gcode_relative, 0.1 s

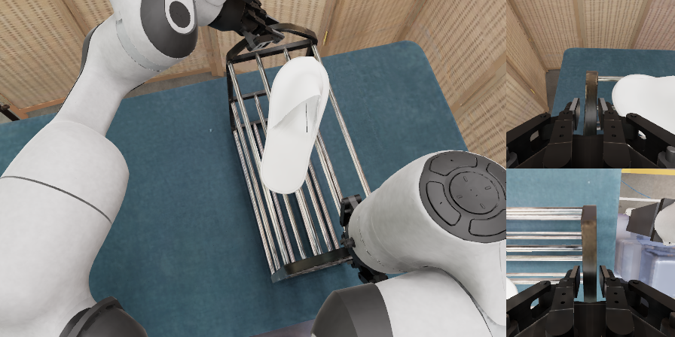R 322 -146 409, 0 0 -100, -99 -15 0, 24. L 732 -77 404, 11 -69 -71, -99 -16 0, 23. Camera 273 10 992, 32 -4 -95, -11 -99 0

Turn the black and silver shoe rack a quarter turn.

T1 G91 G1 X-0.2 Y0.4 Z2.3 A0.1 B0.1 C-0.3 S43.0
T2 G91 G1 X-0.3 Y1.5 Z2.2 A0.0 B0.0 C0.0 S42.9
